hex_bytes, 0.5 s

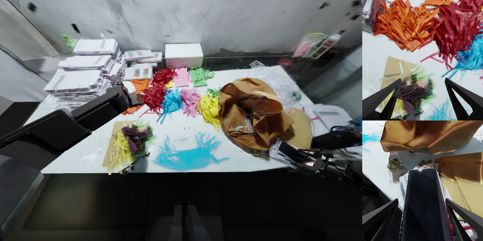R 642 587 99, -53 63 57, 74 1 67, 99. L -289 477 363, -13 94 31, 92 0 38, 98. Base. Camera 641, 0 87 49, 100 0 0

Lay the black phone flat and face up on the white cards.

92E8235F47847D8841001800800800800800800001800800800
